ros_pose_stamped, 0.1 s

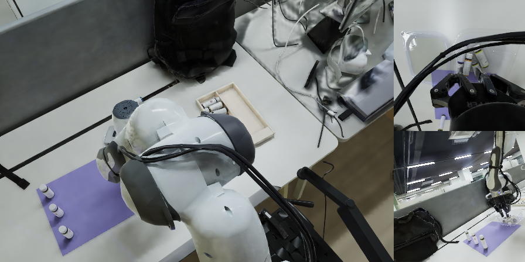R 547 -40 52, 1 0 -100, -100 0 -1, 36. Camera 37 102 1117, 41 -30 -86, -59 -81 0
pose: {position: {x: 0.5472, y: -0.0404, z: 0.0517}, orientation: {x: -0.708, y: 0.706, z: -0.002, w: 0.005}}
gripper: {position: 0.0358}

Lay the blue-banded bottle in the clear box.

pose: {position: {x: 0.5675, y: -0.0515, z: 0.1086}, orientation: {x: -0.707, y: 0.706, z: 0.014, w: 0.035}}
gripper: {position: 0.0355}
